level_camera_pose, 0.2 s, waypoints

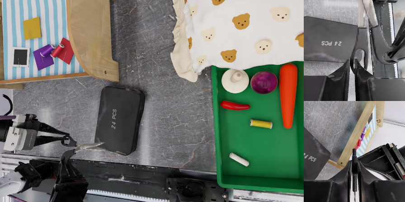R -379 429 -180, -78 50 36, -45 -86 24, 10. L -391 444 -100, 77 61 -19, -6 -23 -97, 7. Camera 675, -29 96 0, 96 29 0
R405607205422550536455414524010 L402611225577561481494477403007

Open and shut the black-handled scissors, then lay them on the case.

R408605201415550515454414523003 L402611225577561481494477403000
